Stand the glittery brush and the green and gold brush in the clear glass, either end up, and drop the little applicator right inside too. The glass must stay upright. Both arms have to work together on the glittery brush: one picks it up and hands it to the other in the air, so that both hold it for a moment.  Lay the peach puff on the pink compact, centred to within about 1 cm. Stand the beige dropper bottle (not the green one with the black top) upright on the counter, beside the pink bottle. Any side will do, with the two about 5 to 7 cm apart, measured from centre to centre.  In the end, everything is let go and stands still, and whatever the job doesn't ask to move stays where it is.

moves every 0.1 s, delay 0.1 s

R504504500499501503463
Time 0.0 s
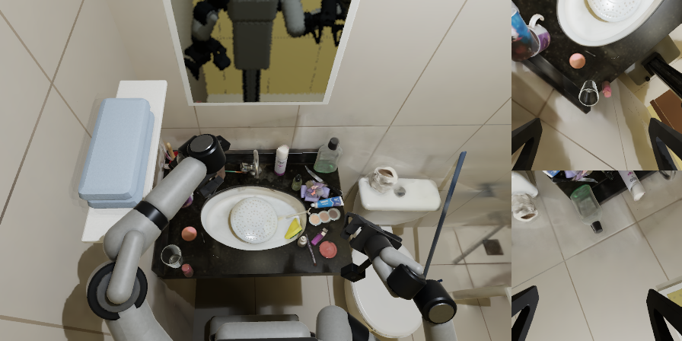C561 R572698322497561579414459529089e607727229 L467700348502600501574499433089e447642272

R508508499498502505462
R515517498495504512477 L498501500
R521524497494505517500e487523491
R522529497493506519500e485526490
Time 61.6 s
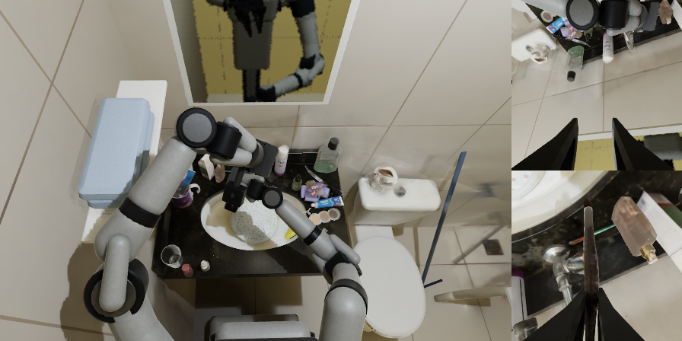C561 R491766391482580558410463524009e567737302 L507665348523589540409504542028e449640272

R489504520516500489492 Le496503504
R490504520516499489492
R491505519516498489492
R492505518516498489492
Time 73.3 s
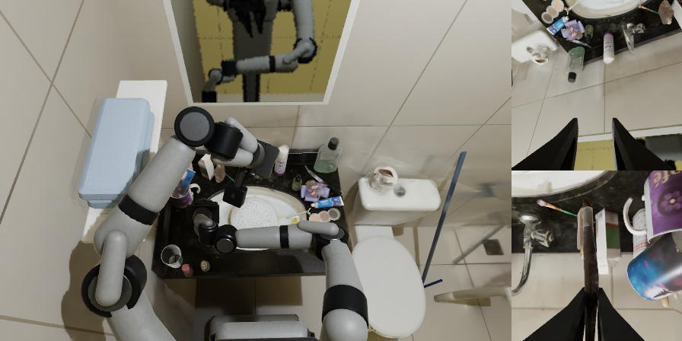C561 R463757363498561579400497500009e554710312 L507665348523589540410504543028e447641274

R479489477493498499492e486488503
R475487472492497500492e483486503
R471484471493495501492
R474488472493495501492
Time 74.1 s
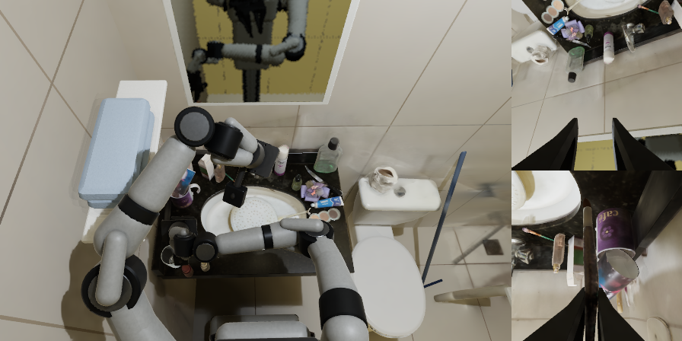C561 R447751343492576565400496493009e543705314 L507665348523589540410504543028e447641274

R485496485499495503492
R485500483498494503492e494488499
R484500481498493503492e492485499
R488496490501495502492
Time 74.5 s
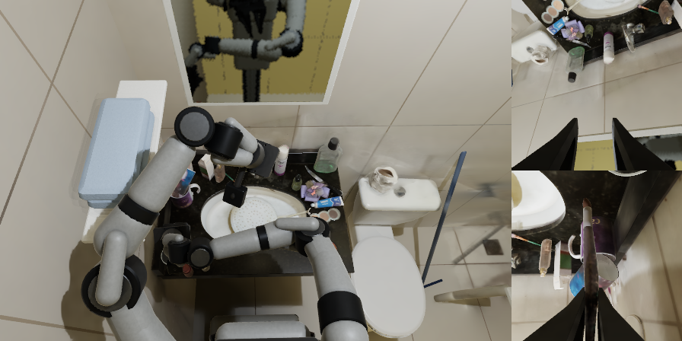C561 R443750338487577563401493488009e541701314 L507665348523589540410504543028e447641274

R490497492501496502492
R491501491501495502492
R490501489501495503492e495489499
R490500491501495503492e495487499
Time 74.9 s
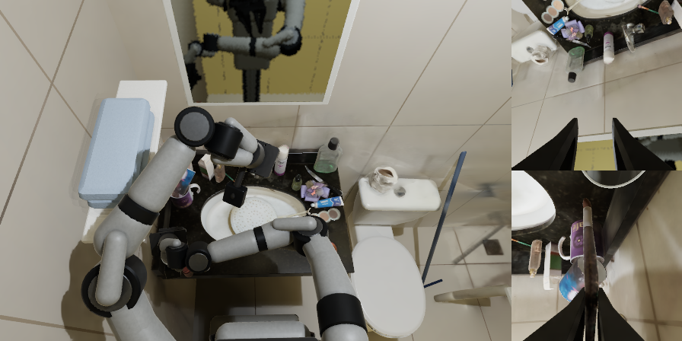C561 R439750334482576562402492482009e539698313 L507665348523589540410504543028e447641274

R491499492501496502492
R492499493501496502492
R492501492501496502492
R492500493501496502492
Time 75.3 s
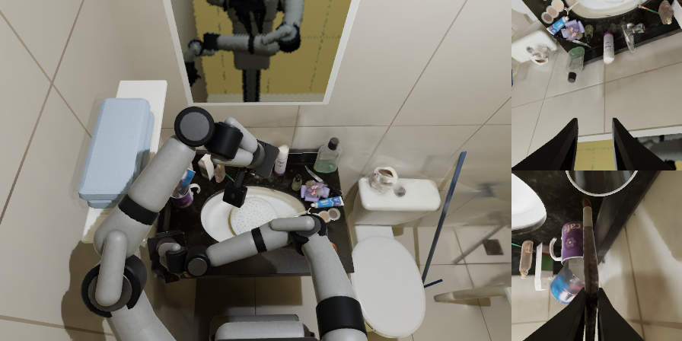C561 R437751331478575562403490478009e538695313 L507665348523589540410504543028e447641274

R494499495500497502492e497494499
R496498497e498494499
R497498498
R497499498
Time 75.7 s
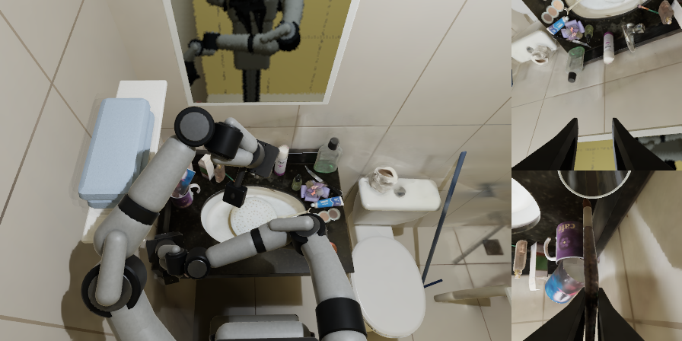C561 R436751330476575562404489475009e537694313 L507665348523589540410504543028e447641274

R498499498
R498499498
hold
hold
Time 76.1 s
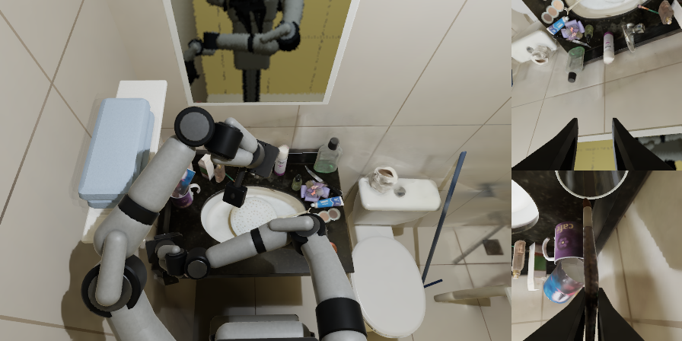C561 R435750330475574562404488475009e537694313 L507665348523589540410504543028e447641274

hold
R499504499
R498508498499500501492
R498519496
R498528497
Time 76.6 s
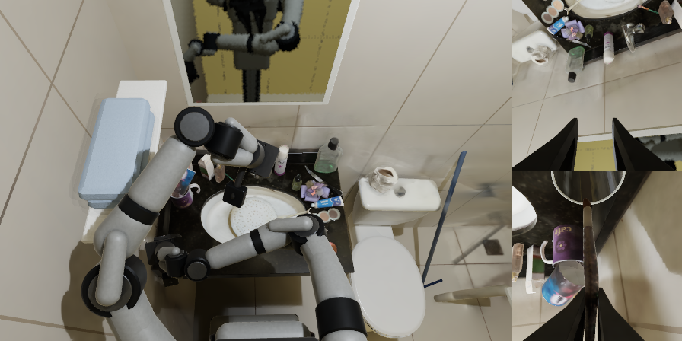C561 R435752329474575561404487474009e537695312 L507665348523589540410504543028e447641274

R499533496
R498528495
R498518497
R498515498
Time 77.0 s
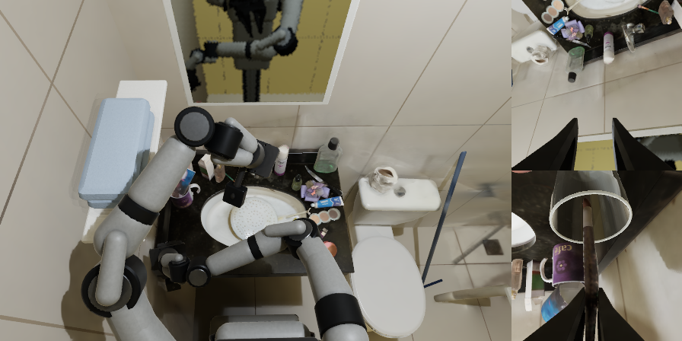C561 R435763327474575561404488474009e535700312 L507665348523589540410504543028e447641274

R498514499
R500515498
R499511499
R499507500
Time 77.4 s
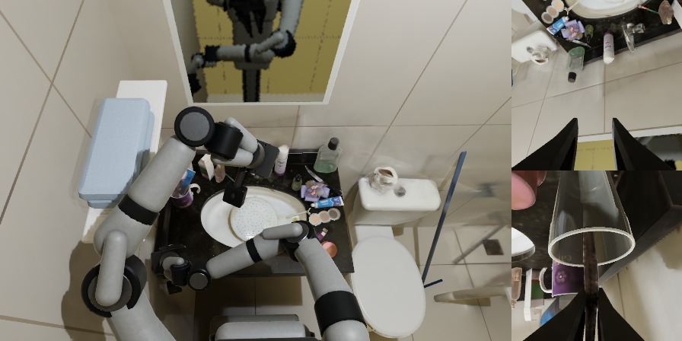C561 R435769326474575561404487474009e533703311 L507665348523589540410504543028e447641274

R499507499
R499508499
R499508500
R500508499
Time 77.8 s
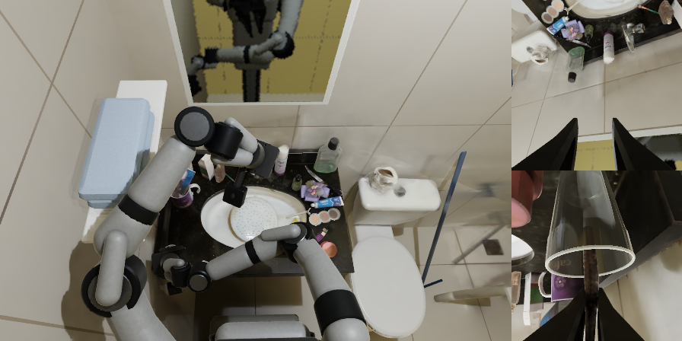C561 R434772326474575561404487474009e532705311 L507665348523589540410504543028e447641274

R500506500
R500504500500500501517
R500501501500501501517
R500501501500501500514
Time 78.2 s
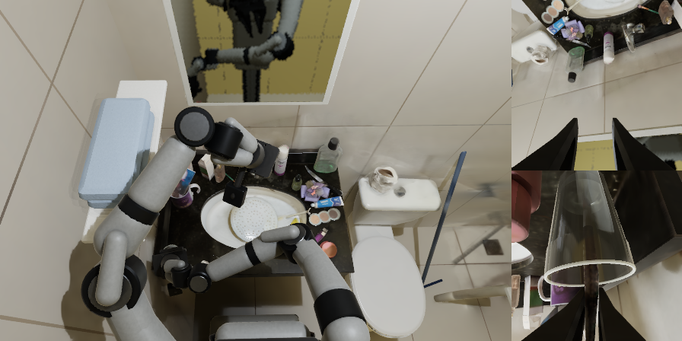C561 R434774326473575561404486474016e532706311 L507665348523589540410504543028e447641274

hold
hold
hold
hold
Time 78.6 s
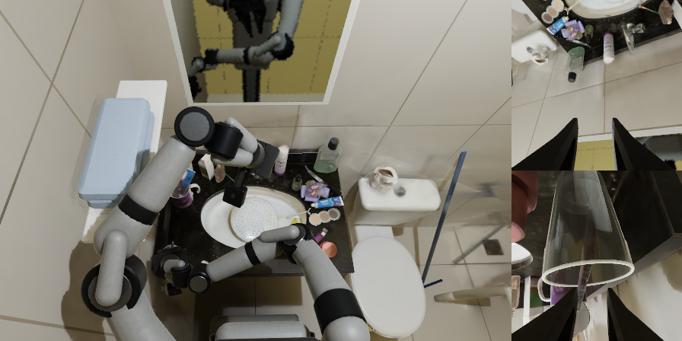C561 R434774326473575561404486475024e532706311 L507665348523589540410504543028e447641274

R501498499
R501494497
R503484493
R504476491
R509471493499501502500
